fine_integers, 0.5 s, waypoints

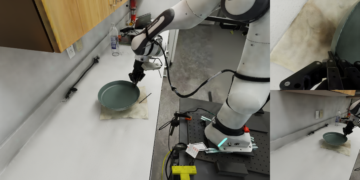R 507 -176 277, 18 31 -93, 55 75 36, 4. Camera 341 520 870, 17 -73 -66, -97 -23 0
50708,-17599,27719,9284,28644,5552,355

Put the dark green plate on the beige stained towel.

48926,-20307,25505,8804,28352,5705,0
